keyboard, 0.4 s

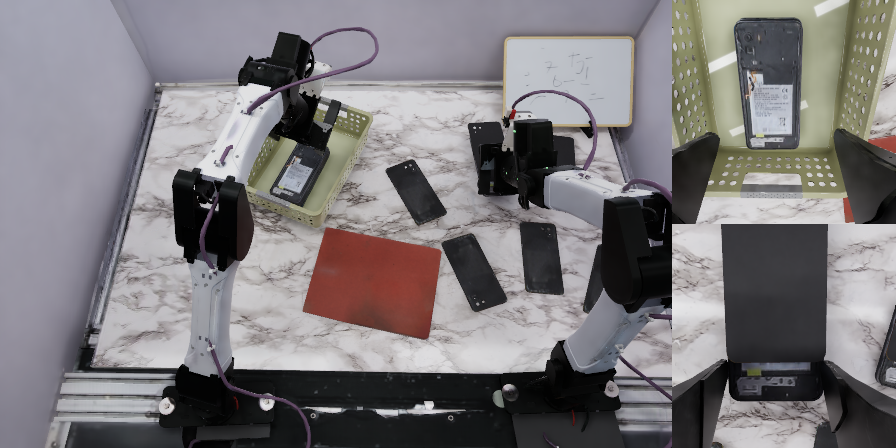R 327 881 593, -3 72 70, 100 -1 5, 76. L -93 797 641, 17 89 41, 92 0 -39, 92. Camera 940, -2 87 49, 100 2 0

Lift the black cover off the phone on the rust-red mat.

R> a22 r11 s42 e2 x14 L> d29 f2 s22 k1 q1
